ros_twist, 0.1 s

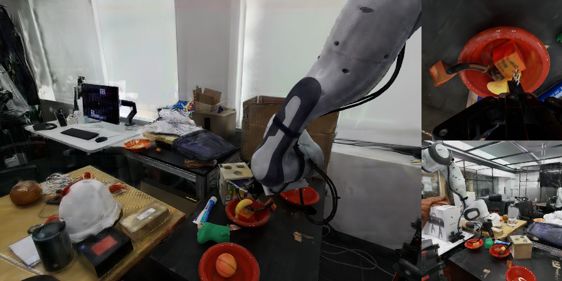R 608 49 155, 28 -12 -95, 38 92 -1, 3. Camera 244 584 604, 71 -61 -35, -65 -76 1

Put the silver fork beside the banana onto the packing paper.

twist: {linear: {x: -0.044, y: -0.109, z: 0.099}, angular: {x: 0.01, y: -0.01, z: -0.11}}
gripper: {position: 0.000}
